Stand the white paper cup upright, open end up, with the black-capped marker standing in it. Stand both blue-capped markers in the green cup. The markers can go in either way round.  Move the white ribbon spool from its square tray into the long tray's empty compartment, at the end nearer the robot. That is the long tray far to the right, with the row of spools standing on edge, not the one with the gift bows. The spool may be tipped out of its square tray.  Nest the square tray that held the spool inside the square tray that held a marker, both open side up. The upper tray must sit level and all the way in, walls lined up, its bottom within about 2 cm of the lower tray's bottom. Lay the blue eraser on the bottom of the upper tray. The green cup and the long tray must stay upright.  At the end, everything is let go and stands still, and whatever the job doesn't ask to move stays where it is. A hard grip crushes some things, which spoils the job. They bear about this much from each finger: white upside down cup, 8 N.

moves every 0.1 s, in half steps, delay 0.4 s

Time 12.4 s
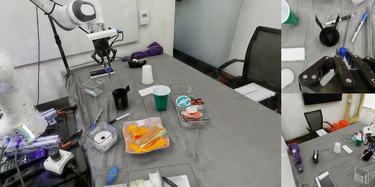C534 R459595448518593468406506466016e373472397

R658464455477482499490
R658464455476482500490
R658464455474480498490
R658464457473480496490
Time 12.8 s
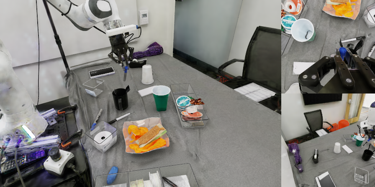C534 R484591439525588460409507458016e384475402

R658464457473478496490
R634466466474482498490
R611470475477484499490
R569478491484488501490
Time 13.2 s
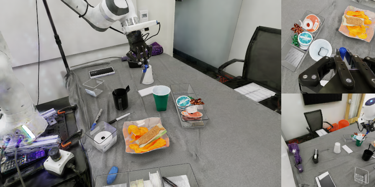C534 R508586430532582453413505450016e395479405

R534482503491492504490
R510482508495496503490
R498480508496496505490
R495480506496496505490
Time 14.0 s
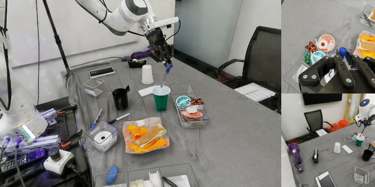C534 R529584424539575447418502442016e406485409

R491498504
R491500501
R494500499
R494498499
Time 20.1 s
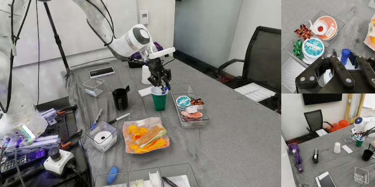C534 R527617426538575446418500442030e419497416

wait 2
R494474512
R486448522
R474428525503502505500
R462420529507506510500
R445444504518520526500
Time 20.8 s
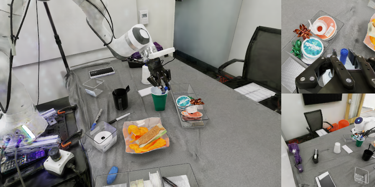C534 R527617426538575446418500442030e417496416

R433472480527530540500
R423504451540540550500
R419522432548546552500
R412534417556550549500
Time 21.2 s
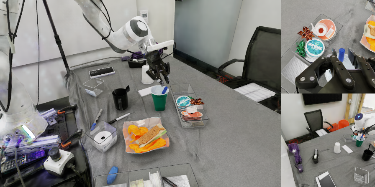C534 R524607429534577447416499445030e414492413

R403538411561552543500
R392538409563554532500
R383534408563554525500
R380532410562556513500
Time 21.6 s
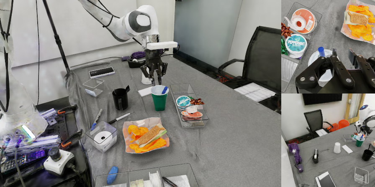C534 R511607419502592461407487465030e412488406

R382530409563558503500
R383530408559564494500
R385528404555568489500
R392526402548572482500
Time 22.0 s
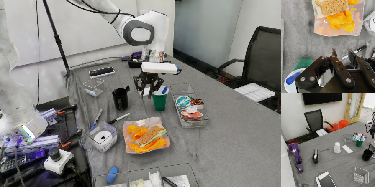C534 R495614403478597494403477488030e409485394

R400524404542574476500
R413518412532578473500
R423514420525578473500
R443506438516568477500
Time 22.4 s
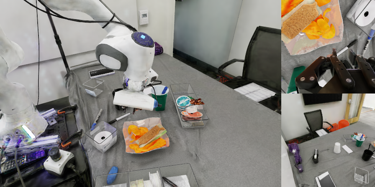C534 R477620387483594531404477516030e400480385

R462502451510556479500
R485494471504536485500
R504490485499518488500
R515488490499508491500
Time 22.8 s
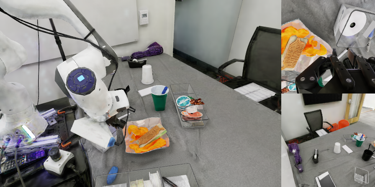C534 R463624374509588548416481550030e392477380

R522488490497504492500
R522490490497502492500
R520490491497502492500
R519492492498502494500
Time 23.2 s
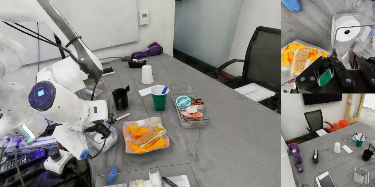C534 R458625371518586548423482561030e388475380

R514494495
R511496498
R507500500
R506500498
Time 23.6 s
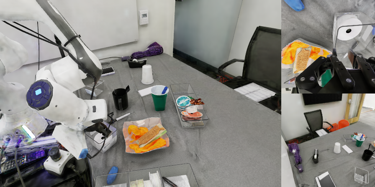C534 R460624370521586547423485563030e387475380

R504502499
R503502498
hold
hold
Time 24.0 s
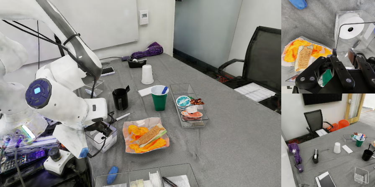C534 R461623370522586546423486563030e387475380

R499504498
R499504498
R499504498
R499504498
R499504498
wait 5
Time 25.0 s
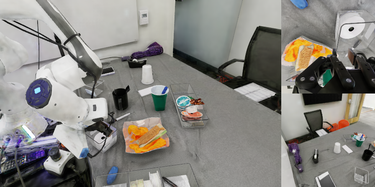C534 R461623370522586546424486563030e387475380

hold
hold
R501512504
R505526507
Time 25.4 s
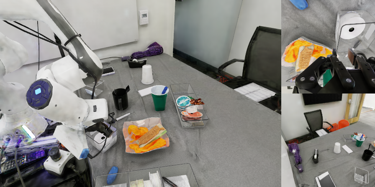C534 R461624370522586546424486563030e388475380

R506538508
R506544505
R505548504
R507548503
R506538501
R507528500
R506518498
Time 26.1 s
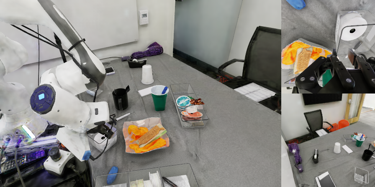C534 R461629372522585548423485563030e392477379

R506510498
R503506498
R503504498
R501502497497500499470
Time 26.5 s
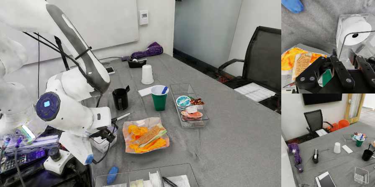C534 R462633372522585548423484562030e397479377

R502502499497498499470
R500502500497498499472
R501502502498500501482
R499502503498500501491
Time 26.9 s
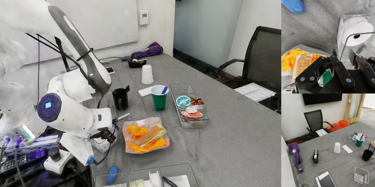C534 R462634372522585547423485563028e398479377

hold
hold
hold
hold
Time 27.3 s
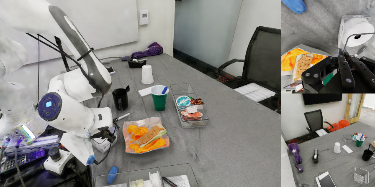C534 R462634372522586547423486562003e398479378

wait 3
R498470501
R497440502
R496414498502506506498
R494392495503514508498
R486400490508536519498
R475420485513554530498
R465444478516570540498
R461462471517578546498
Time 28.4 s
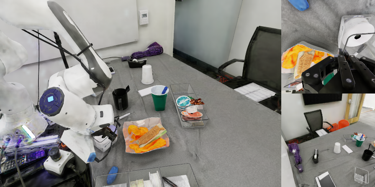C534 R464628370521587545424486564003e394478379

R461468461517582549498
R461470454517584549498
R463468446516586547498
R465466442515586546498
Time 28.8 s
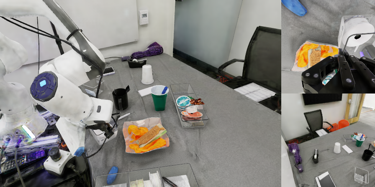C534 R464620366521588542450472582003e386475380

R468464439513588544498
R470464438512588545498
R470464438511590544498
R470464438511590544498
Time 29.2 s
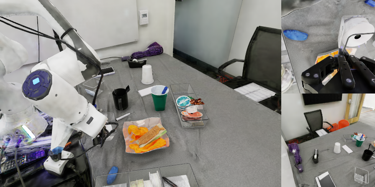C534 R461619359518590539497461592003e384474380

R471466440509590542498
R469466441509590542498
R469468444508592540498
R468470447507592539498
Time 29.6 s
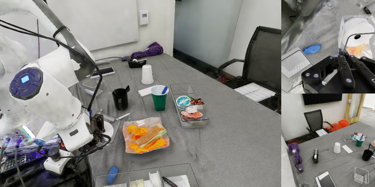C534 R459617349516592535545462581003e382474379

R469470451507592539498
R469472455506592537498
R471474464505580533498
R471476472503568529498
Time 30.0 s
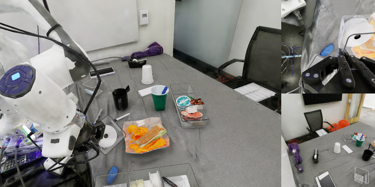C534 R457615341514594530582472550003e381474378

R473478482502546520498
R473480489502526513498
R474480494503514508498
R475482495503508508498
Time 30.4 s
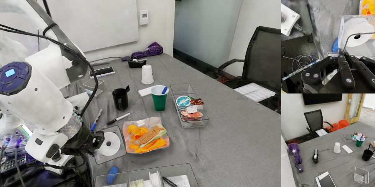C534 R456614335512596527598484512003e380474378

R475482495503506508498
R475482495502506506498
R481482496501504504498
R486486497
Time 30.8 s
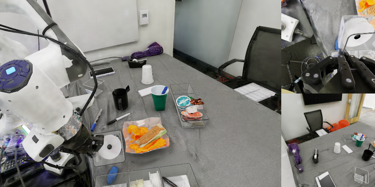C534 R456614334511596526599487503003e380474378

R492492503
R496500505
R496504505
R496508505
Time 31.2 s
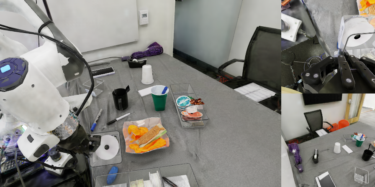C534 R453612333510596526599490501003e379473378

R498506504
R501504502
R503502501
R504502499
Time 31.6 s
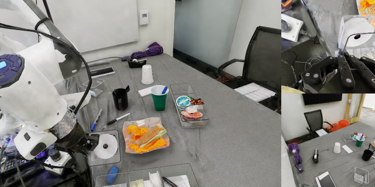C534 R452611333509596526600490500003e377473379

R503502498
R503502498
R503502498
hold
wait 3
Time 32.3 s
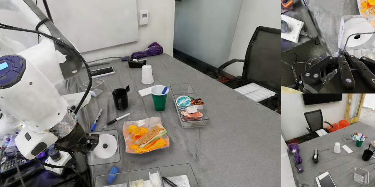C534 R452611334509596526600490501003e377473379

R503510498516500501498
R505518497528500502498
R509528492542500505498
R516534481551500504498
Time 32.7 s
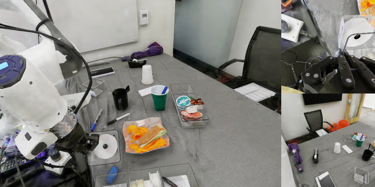C534 R452611334509596526600490501003e378473378

R522540473556500503498
R526544470556498503498
R528546471557498502498
R530546472557498502498
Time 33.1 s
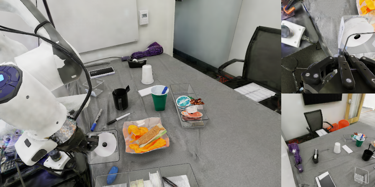C534 R451613336507592539600493498003e383475374

R528540474556498500498
R527536472553498500498
R525532473550498499498
R525528473549498498498
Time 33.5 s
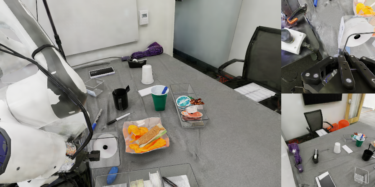C534 R452618334505579562600497495003e396483363

R525524476549498498498
R525522476551500497498
R523520477548500496498
R523518477545500495498
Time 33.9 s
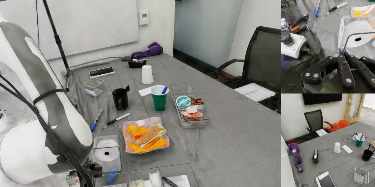C534 R452622332502563578600502495003e406494351

R521514478543500495498
R522508480543500495498
R521504481541500496498
R520504479541502496498
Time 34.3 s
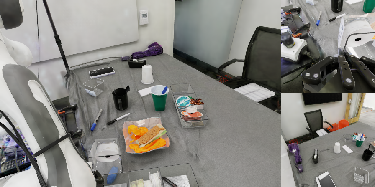C534 R453625330501545589600506496003e411507341

R520504479540502499498
R520504479540504499498
R518504480542504501498
R518504480540504502498
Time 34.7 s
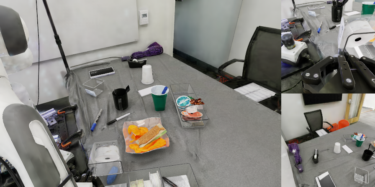C534 R453626328501529596600506498003e412519333

R515504483532502500498
R514502485520502498498
R515500490513502498498
R514494493511502498498
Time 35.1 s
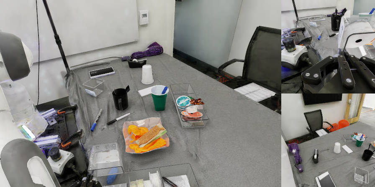C534 R454626327501513599600508498003e412530327

R514490495509502499498
R512492497509502499498
R509496499509504499498
R504502499506502498498
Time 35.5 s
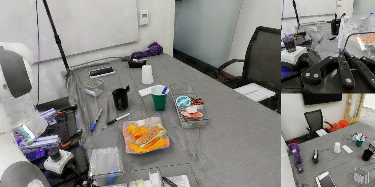C534 R454628325501508600600508499003e412538324

hold
hold
hold
R500496500
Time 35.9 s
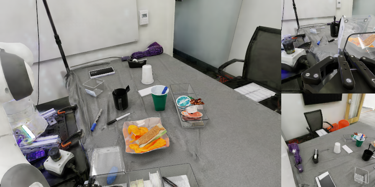C534 R456626325502504600600507498003e412539324

R501496502
hold
hold
hold
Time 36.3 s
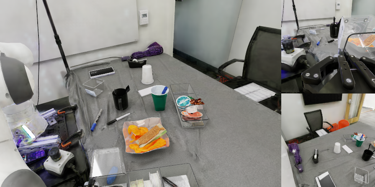C534 R456627325502503600600507498003e411541323

hold
R498488508483500500498
R497478514464500498498
R496464522442500496498
R487448533425498493498
R476436543416494490498
R467430554413494490498
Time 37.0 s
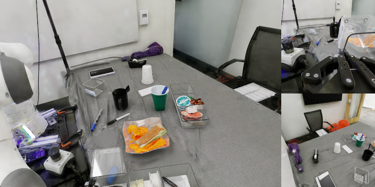C534 R457627324503507600600506497003e412535326

R454434563413494490498
R442446571416494490498
R432458574419494492498
R432468566421496494498
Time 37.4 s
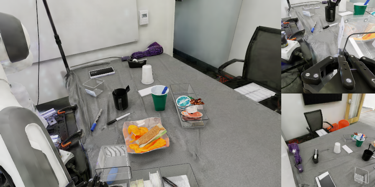C534 R462620323505544589600502494003e411512338

R443468551421494491498
R456460538422492488498
R462458543434476482498
R466462553449460479498
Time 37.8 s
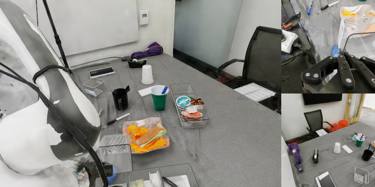C534 R460613328505577564600497495003e400486360

R466474567470440477498
R468486573481424476498
R469494582490412475498
R471498585493406476498
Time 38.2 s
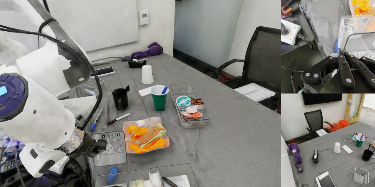C534 R457609334506593536599491505003e384475375

R470498594496404476498
R470496601497402475498
R474492610500402476498
R478490617502402474498
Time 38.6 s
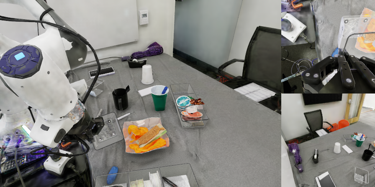C534 R453607347503594534590483540003e374473381

R487490623505402475498
R496490629505402475498
R499490636508404473498
R501492643511404473498
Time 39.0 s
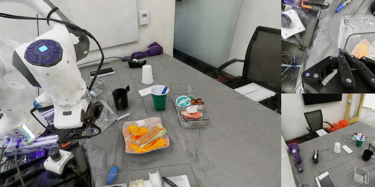C534 R450608364496593536562474575003e370472384

R492492651514404474498
R486492656515404475498
R475492658516406474498
R469492660518406473498
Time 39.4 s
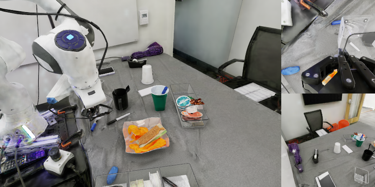C534 R450608385488593535519467592003e368472386

R458492655519406475498
R453492651521406474498
R450494646522406475498
R448494643523408474498
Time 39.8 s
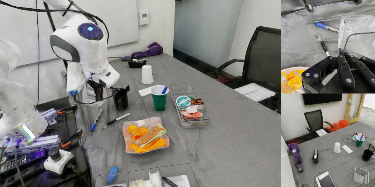C534 R447608410480592535474461588003e368472388

R449496637525408476498
R452498632526408477498
R460500629527408476498
R470502630529408478498
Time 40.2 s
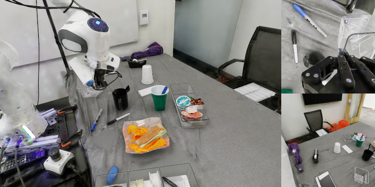C534 R439608434472590533436457564003e368472391

R479504631530408480498
R486506631531406481498
R490508631531406486498
R495508630533408487498
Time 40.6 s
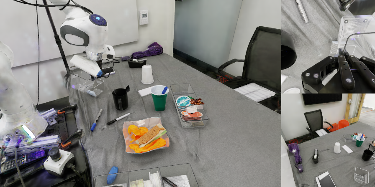C534 R428607453466589530412459525002e369472394

R496508624534408489498
R498508620535408491498
R498508610535406491498
R501508601535406491498
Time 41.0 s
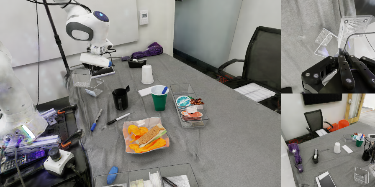C534 R423607471461588525408465479002e375473400

R505508581530418491498
R508508568526430492498
R512508543518450495498
R514506524511466495498
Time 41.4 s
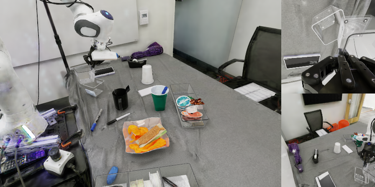C534 R420607486455586522422474443002e383475406

R516506513507478495498
R516504506505484497498
R515502504505486497498
R514502503504486495498
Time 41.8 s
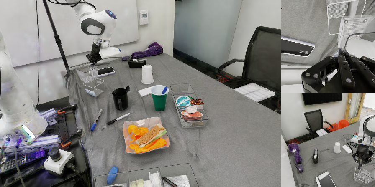C534 R419608495451585518441483421002e388478412

R511502502502490496498
R508502502502494499498
R506502501
hold
